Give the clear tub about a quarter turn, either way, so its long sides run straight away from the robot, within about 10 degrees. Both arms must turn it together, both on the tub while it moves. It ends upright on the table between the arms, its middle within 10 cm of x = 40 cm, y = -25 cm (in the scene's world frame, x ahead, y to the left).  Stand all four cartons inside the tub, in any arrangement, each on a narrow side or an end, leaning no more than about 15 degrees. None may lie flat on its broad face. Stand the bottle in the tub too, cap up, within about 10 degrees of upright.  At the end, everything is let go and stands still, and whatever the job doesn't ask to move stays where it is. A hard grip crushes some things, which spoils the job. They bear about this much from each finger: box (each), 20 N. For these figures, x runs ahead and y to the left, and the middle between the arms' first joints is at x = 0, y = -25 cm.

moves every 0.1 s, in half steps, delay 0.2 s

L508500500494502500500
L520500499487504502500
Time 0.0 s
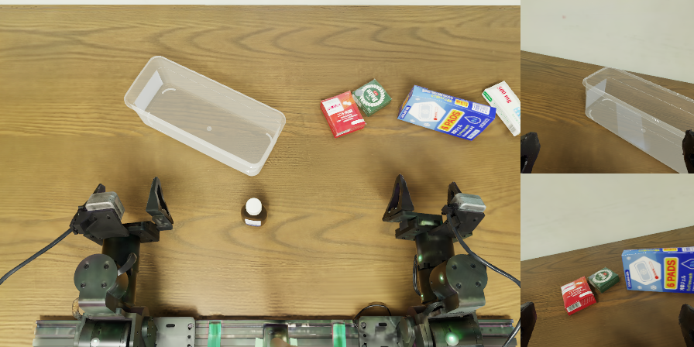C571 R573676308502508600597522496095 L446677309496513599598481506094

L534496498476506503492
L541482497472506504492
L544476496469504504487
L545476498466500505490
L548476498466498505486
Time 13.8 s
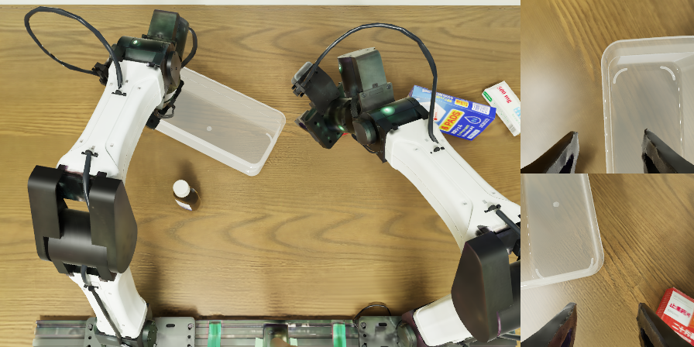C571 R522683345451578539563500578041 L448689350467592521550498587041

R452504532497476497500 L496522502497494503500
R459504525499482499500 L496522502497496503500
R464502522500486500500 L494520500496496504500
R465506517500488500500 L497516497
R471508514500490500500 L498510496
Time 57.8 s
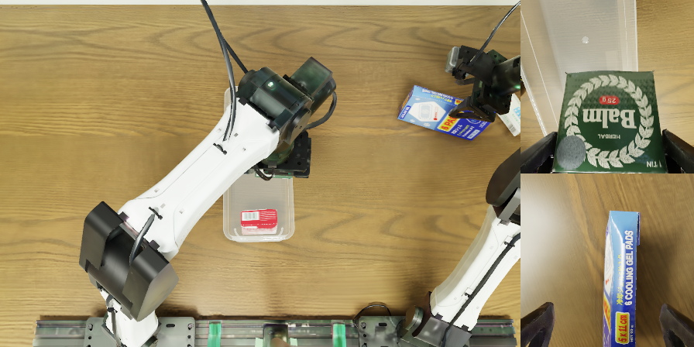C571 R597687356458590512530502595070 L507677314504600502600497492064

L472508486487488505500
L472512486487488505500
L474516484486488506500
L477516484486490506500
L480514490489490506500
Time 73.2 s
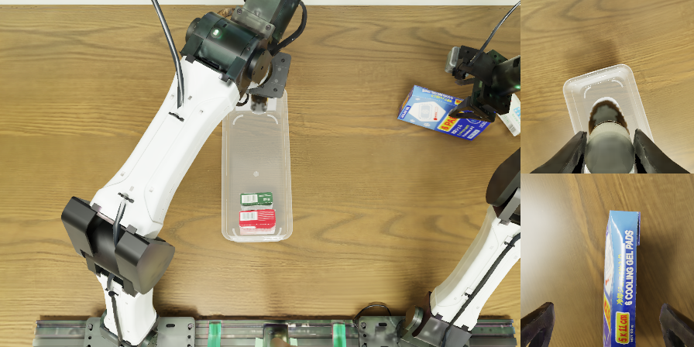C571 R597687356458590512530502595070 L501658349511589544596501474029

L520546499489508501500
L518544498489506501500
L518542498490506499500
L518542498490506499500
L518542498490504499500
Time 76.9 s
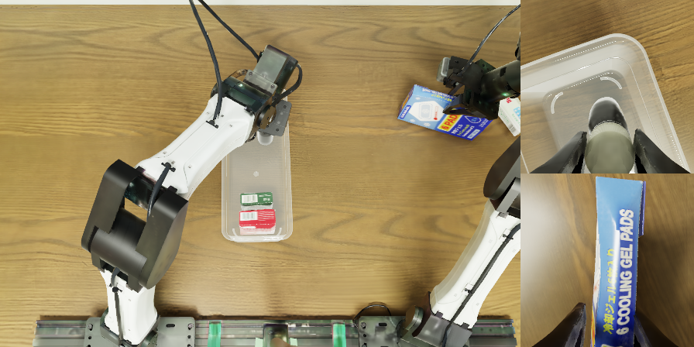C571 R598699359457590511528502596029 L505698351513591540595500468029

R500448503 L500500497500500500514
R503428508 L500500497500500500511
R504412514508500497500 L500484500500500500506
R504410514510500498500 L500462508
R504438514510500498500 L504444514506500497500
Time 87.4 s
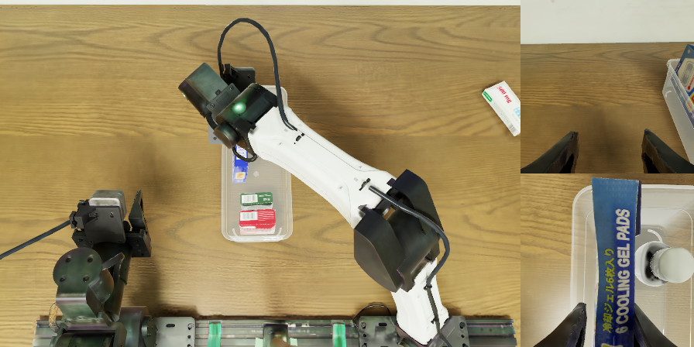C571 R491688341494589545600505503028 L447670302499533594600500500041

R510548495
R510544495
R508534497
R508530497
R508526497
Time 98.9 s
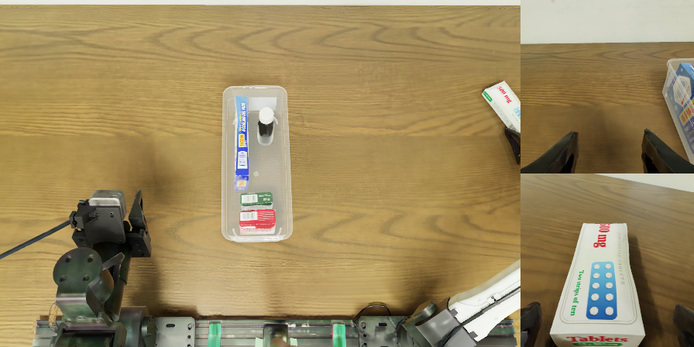C571 R646717356457533584589501546087 L447670302499533594600500500040

R501500499500500500460
R500498500500500500481
hold
hold
hold
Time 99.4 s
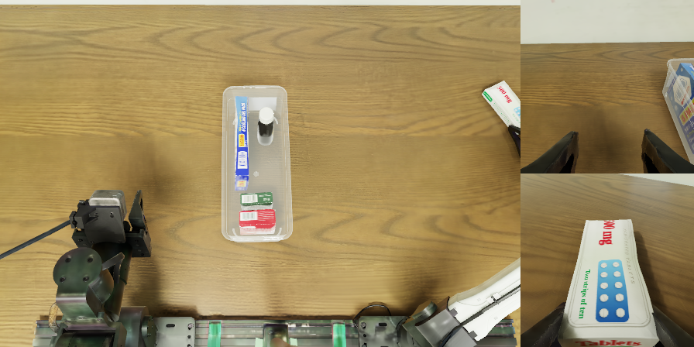C571 R646717356457534584589501545050 L447670302499533594600500500040

R500482500
R499466499
R500438500
R503408500
R507366504507500493500
R512332508511500488500
R516358512513500485500
R519366515515500484500
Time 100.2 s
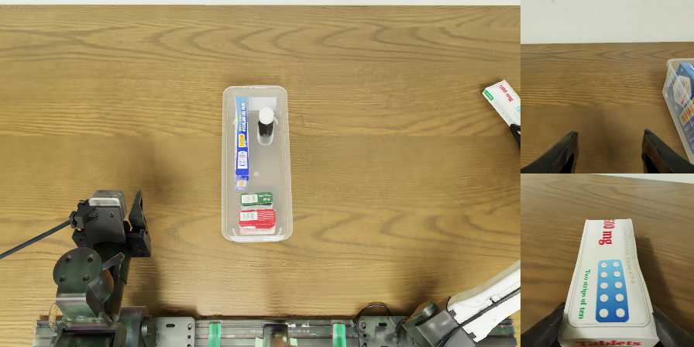C571 R644708354455536582589510545050 L447670302499533594600500500040

R515376511511500488500
R513398509509500490500
R516410512513500485500
R515428511512500487500
R512440508509500490500
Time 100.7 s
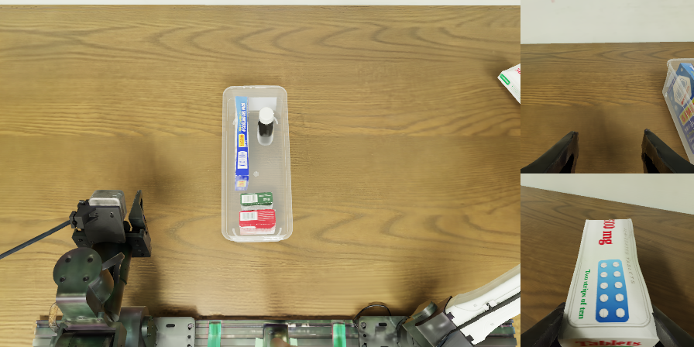C571 R644695355455536582589508545050 L447670302499533594600500500040

R512442508509500490500
R513442509511500488500
R512448508509500490500
R507462504507500493500
R503484503
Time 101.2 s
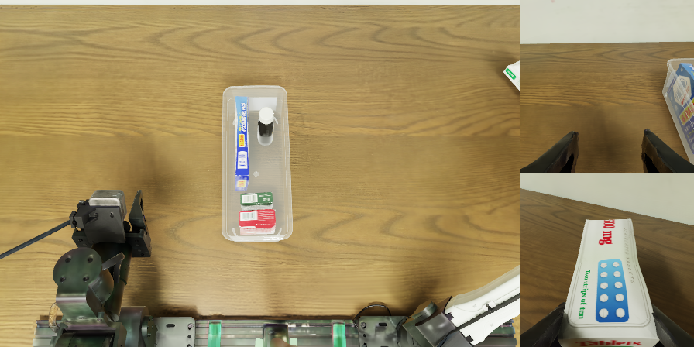C571 R645690356456535583589504545050 L447670302499533594600500500040

hold
R500506500
R500506500
R500506500
R500504500
R500504500
R499504499
R500504500
R500504500
R500504500
R486500498493502505500
R473496497488506508500
R447486493475514513500
R423478490465518514500
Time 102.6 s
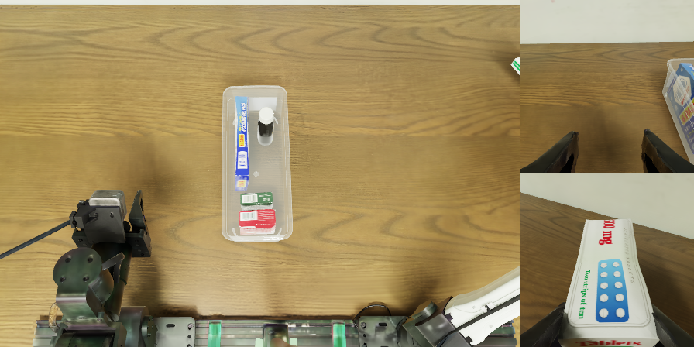C571 R646686356457535584589502545050 L447670302499533594600500500040

R415470490461524516500
R416474486458528516500
R443496483465524514500
R445504480462526515500
R439510478460528518500
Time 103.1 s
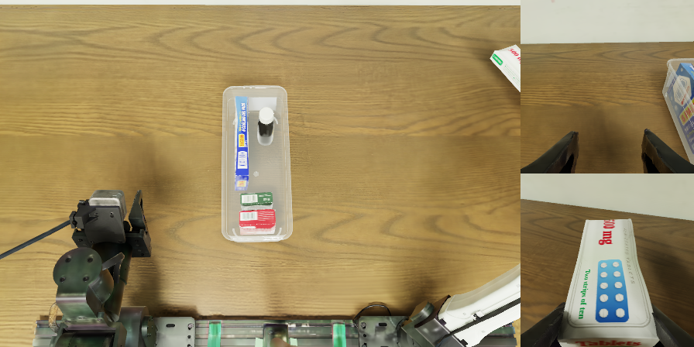C571 R630679356461545580592516536050 L447670302499533594600500500040

R447508479465526514500
R441496482467526513500
R435498476464528513500
R445504477468526511500
R442502477467526510500
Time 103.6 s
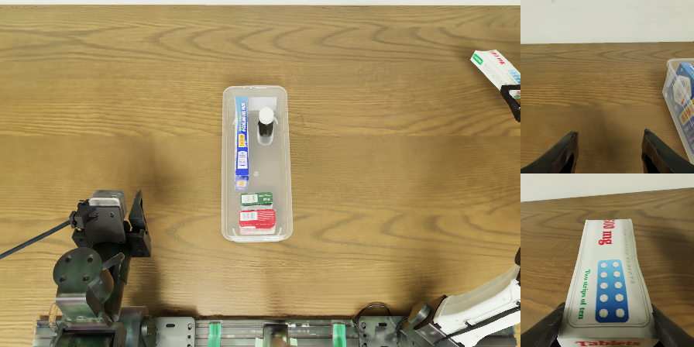C571 R618676354465557574593531520050 L447670302499533594600500500040

R438504473464530513500
R446506476467528510500
R441502476469528510500
R441502473467532510500
R446504476469528507500
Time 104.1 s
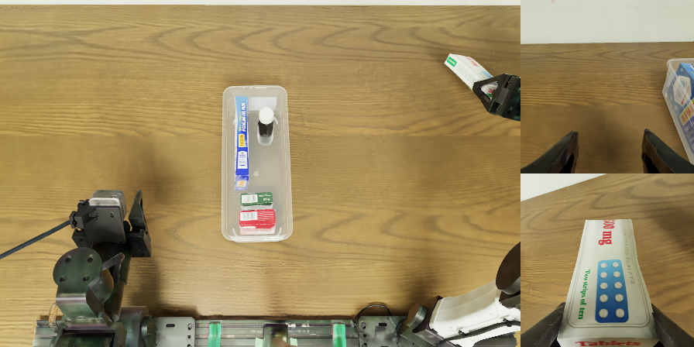C571 R603672352468568566591541502050 L447670302499533594600500500040

R445500474469530507500
R444496476468532509500
R451490480473530506500
R450478487478530504500
R447474484475532504500
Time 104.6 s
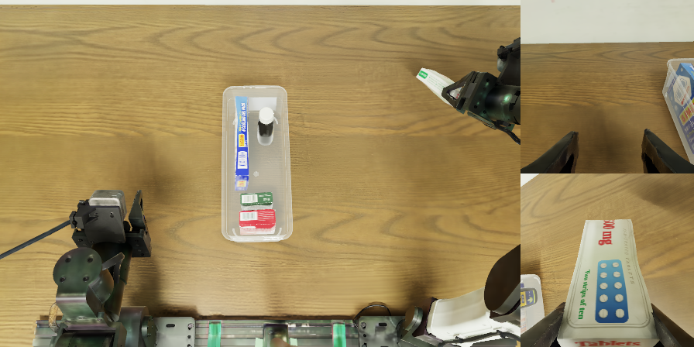C571 R588672347469578554586548481050 L447670302499533594600500500040

R453476487479530502500
R450476487480532504500
R447478484478534504500
R450478484479530502500
R447478487479532502500
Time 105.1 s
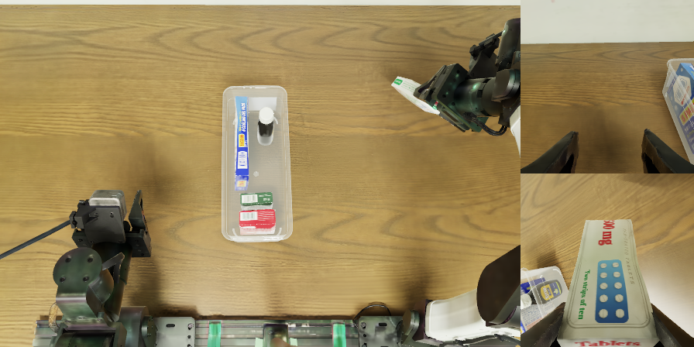C571 R574669344470585543579548461050 L447670302499533594600500500040

R445482486475532504500
R448488488478530504500
R446494491475532504500
R441504487469532504500
R447506490473530503500
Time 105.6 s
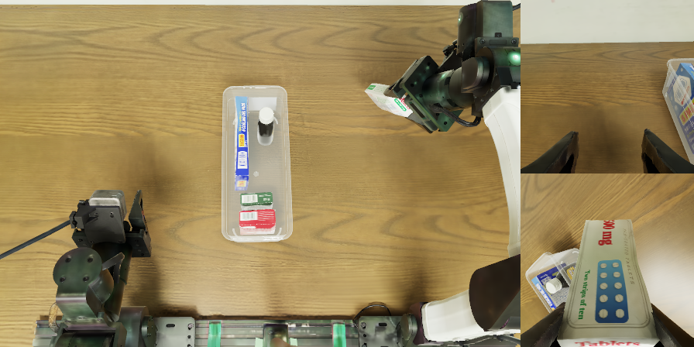C571 R559663340469589534569546444050 L447670302499533594600500500040

R444506490473532503500
R441502487470534503500
R444504490473530503500
R441506490473532503500
R436506488472532504500
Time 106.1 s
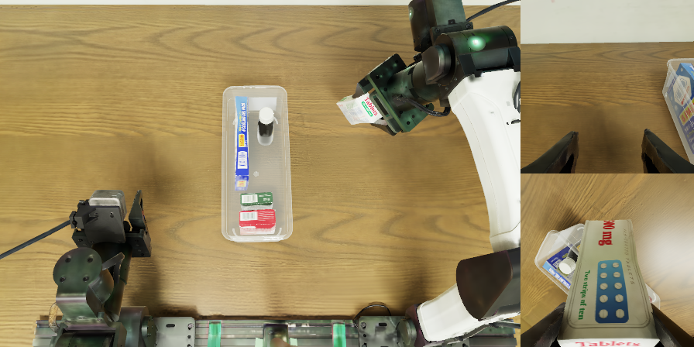C571 R544660335467592522556538427050 L447670302499533594600500500040

R440506489472530504500
R436506488471530506500
R430506485468530506500
R433508485472528504500
R431512486472528504500
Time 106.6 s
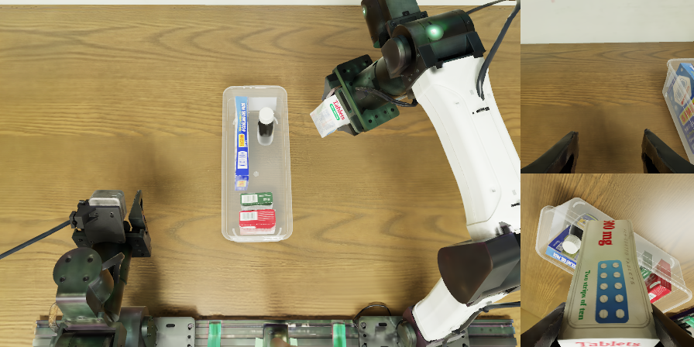C571 R530658332465593512542527413050 L447670302499533594600500500040

R437516486472528504500
R441518487473526503500
R454518488476522503500
R466524493482518499500
R473528494484514499500
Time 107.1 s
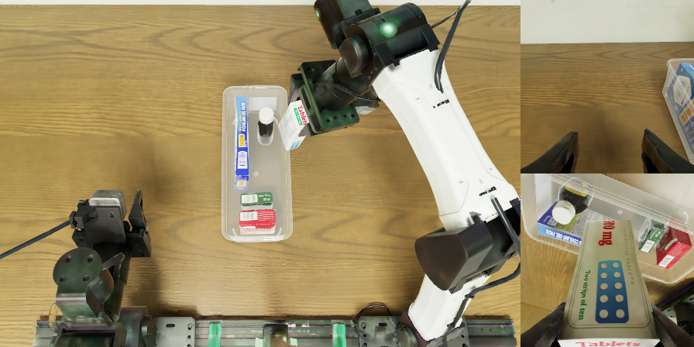C571 R515657329460592503528515405050 L447670302499533594600500500040

R477530495487512496500
R480534498487508496500
R484538497487508494500
R486540498488506495500
R486538498490506493500
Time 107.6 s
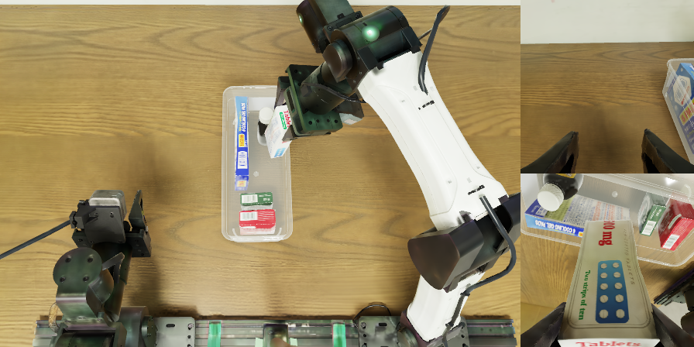C571 R510658327458591500521509403050 L447670302499533594600500500040

R488540495487506494500
R493540496488504492500
R497540497490502493500
R500536500493500493500
R501536499493500493500
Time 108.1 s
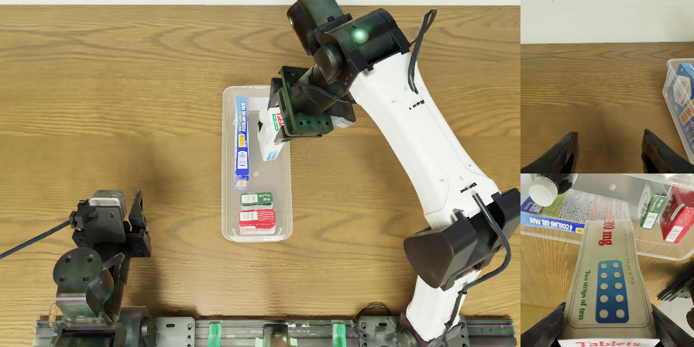C571 R507659326457590499517507402050 L447670302499533594600500500040

R503534497494500492500
R503536497494500492500
R504528498494500492500
R504520501497500494500
R504510501
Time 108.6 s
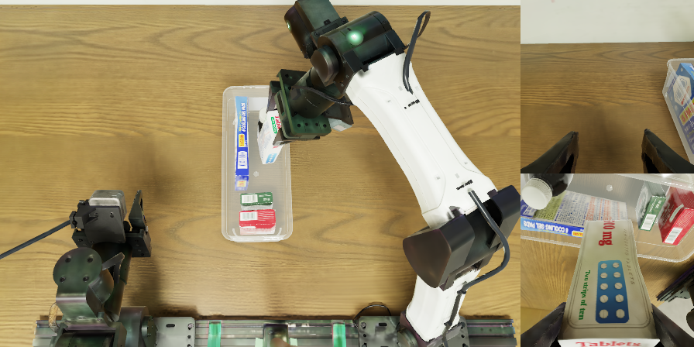C571 R507662326457590496518504402050 L447670302499533594600500500040

R504504501
hold
hold
hold
hold
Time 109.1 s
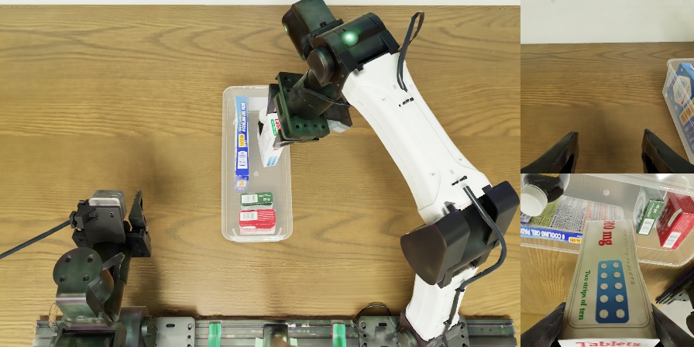C571 R507663326459591495518503402050 L447670302499533594600500500040

hold
R498514493
R495530487500502497500
R495550482
R495552482504502496500
R501534484506502497500
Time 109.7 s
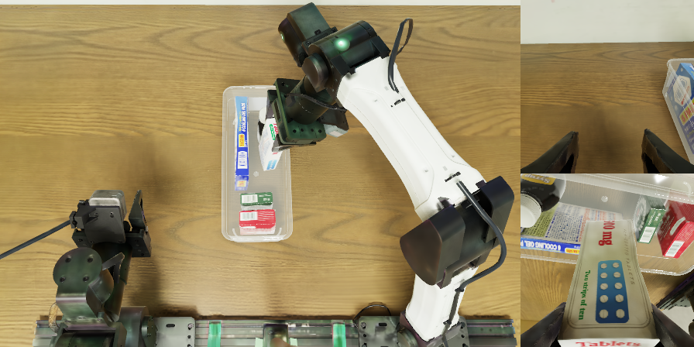C571 R506670326461592494518501402050 L447670302499533594600500500040

R502532489506502497500
R500538494507502498500
R500528494507502498500
R500528494
R499526499506502500500
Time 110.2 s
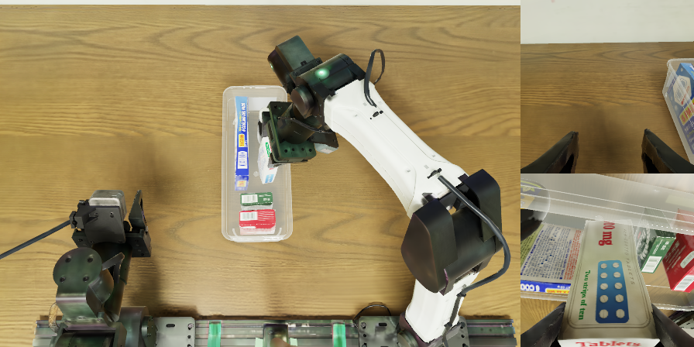C571 R505685324464593494518500402050 L447670302499533594600500500040

R499524499
R498520496504502498500
R497514497
R499512499
hold
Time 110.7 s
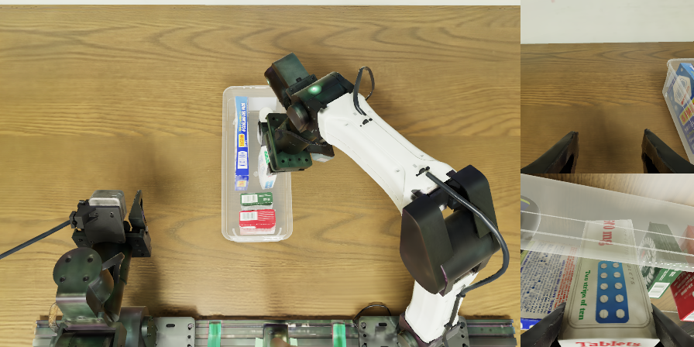C571 R505693324465594496517502402050 L447670302499533594600500500040

hold
hold
hold
hold
hold
R500500500501500499511
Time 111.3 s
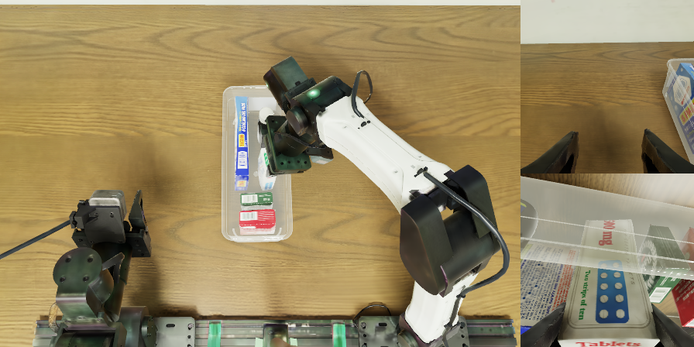C571 R505694324465594496517502401050 L447670302499533594600500500040

R500500500501500499511
R501496499499500499506
R501496499
R500496500
R499496501
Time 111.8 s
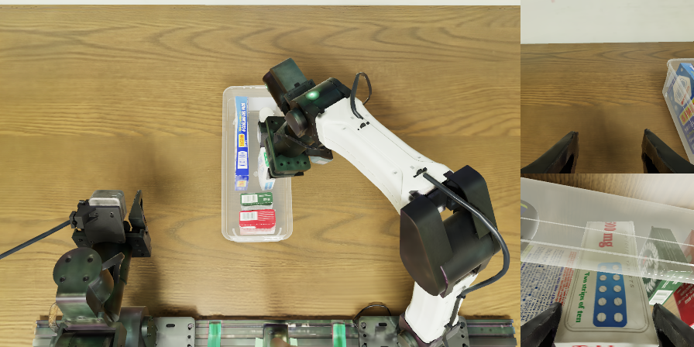C571 R505695324466594497517503401060 L447670302499533594600500500040

R499476501
R501456501500500503500
R500420508503500508500
R502392513506498511500
R523394507515490508500
R547406505522482506500
R566420498523476502500
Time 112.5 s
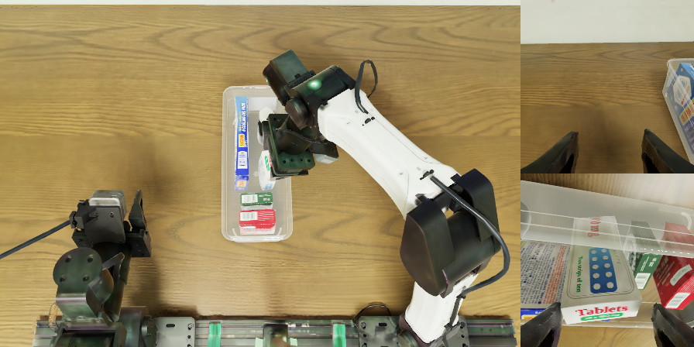C571 R507687321469595492517498402060 L447670302499533594600500500040

R550442505520478502500
R557460500521476498500
R569470495522472493500
R584472487522470488500
R593478481522468485500
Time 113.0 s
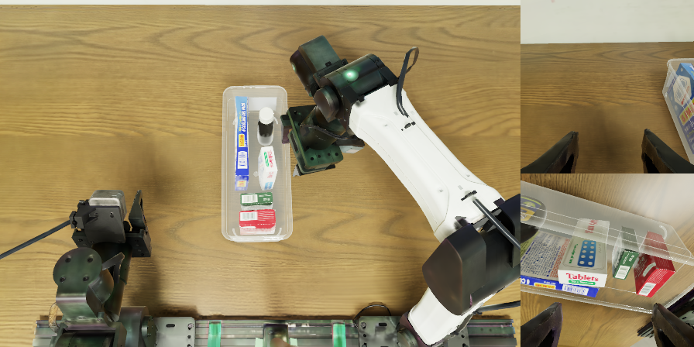C571 R517677319469595496529505404060 L447670302499533594600500500040

R594486480523466483500
R593492481520466483500
R594492480520464481500
R595492478520464481500
R592492478520464481500
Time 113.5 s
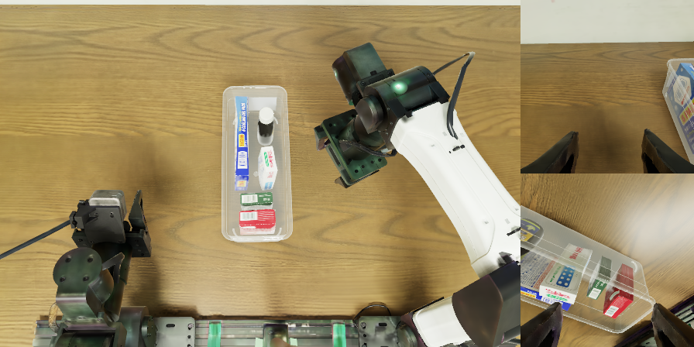C571 R533673315478597503545513412060 L447670302499533594600500500040

R592492478519464479500
R594494477519464479500
R589496476517466478500
R591496474517464478500
R592496476517462478500
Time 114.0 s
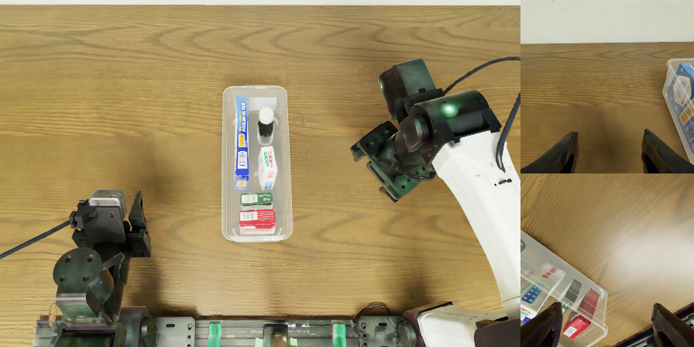C571 R550672310487599511562516424060 L447670302499533594600500500040

R588496477516464477500
R587496479517462475500
R588496477517462475500
R582496478516464477500
R577496478516464477500
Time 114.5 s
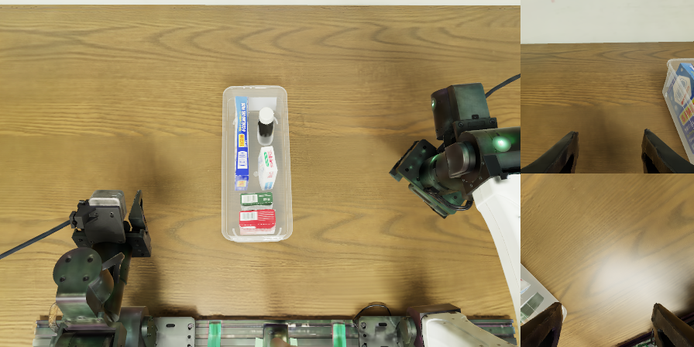C571 R567672305497598520577515438060 L447670302499533594600500500040

R570496480513464477500
R563498481510468480500
R552498485509470481500
R533500490506478487500
R528500490505480488500
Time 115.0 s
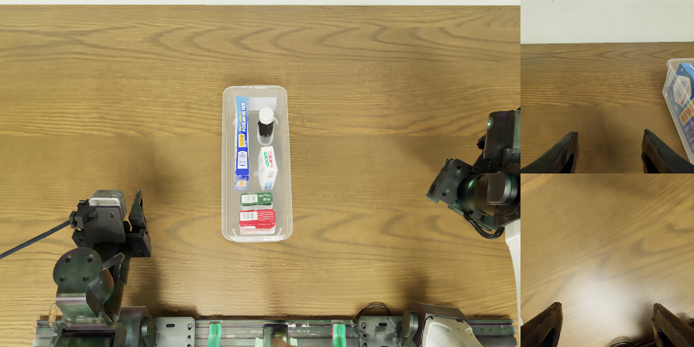C571 R581670301505595530587510453060 L447670302499533594600500500040

R526500492504484490500
R526502492505486491500
R522500493504488493500
R519500493505488494500
R518500495505488494500
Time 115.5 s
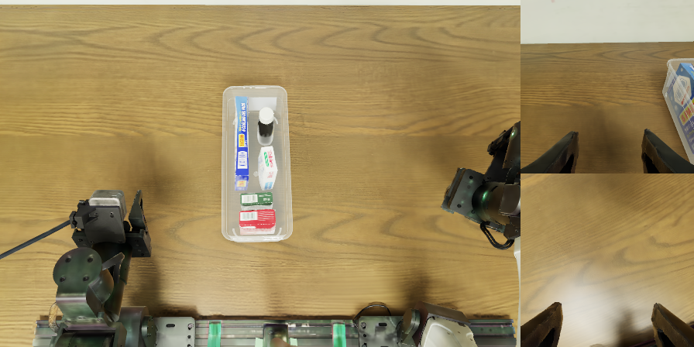C571 R587670299508594533592505461060 L447670302499533594600500500040

R517500494505488494500
R513502495504490496500
R507502498503492500500
hold
hold
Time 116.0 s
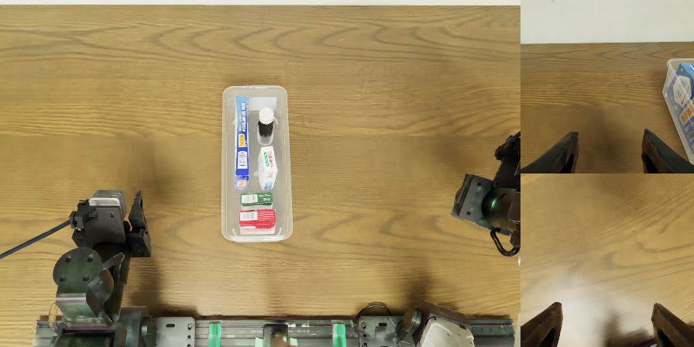C571 R590670298511593535594502465060 L447670302499533594600500500040

hold
hold
hold
hold
hold
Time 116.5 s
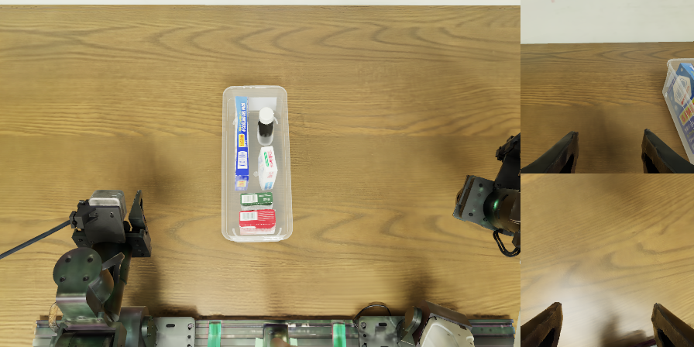C571 R591670298510593535594502467060 L447670302499533594600500500040

hold
hold
hold
hold
hold
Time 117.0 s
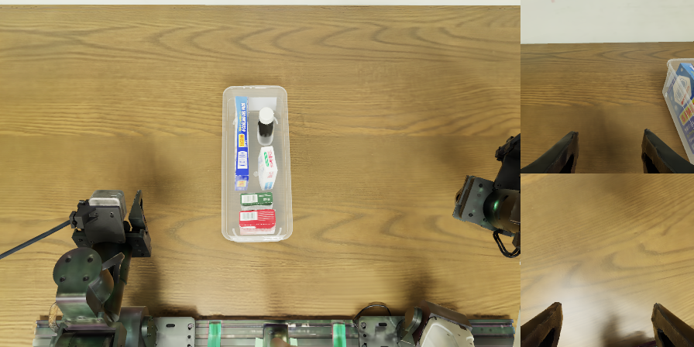C571 R591670298509593536595503468060 L447670302499533594600500500040

hold
hold
hold
hold
hold
